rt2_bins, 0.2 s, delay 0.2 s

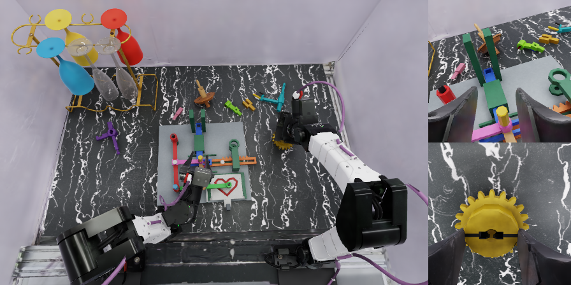R 400 -285 63, 50 -8 -86, -18 -98 -2, 56. L 300 27 150, 97 -23 10, -21 -97 -16, 44. Camera 73 -3 839, 37 -2 -93, -2 -100 1

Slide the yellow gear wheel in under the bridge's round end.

0 133 146 131 129 127 126 213 132 128 134 137 124 115 131
